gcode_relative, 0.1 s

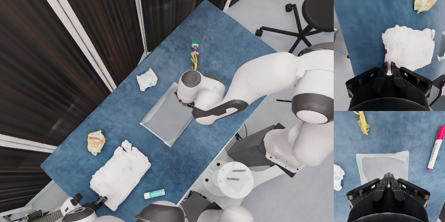R 465 -84 55, 1 0 -100, -100 -3 -1, 1. L 438 503 32, -2 -42 -91, -2 -91 42, 9. Camera 303 217 1210, 17 -18 -97, -74 -67 0

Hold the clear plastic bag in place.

T1 G91 G1 X0.0 Y0.0 Z0.0 A0.0 B0.0 C0.0 S0.1
T2 G91 G1 X0.0 Y0.0 Z0.0 A0.0 B0.0 C0.0 S0.0
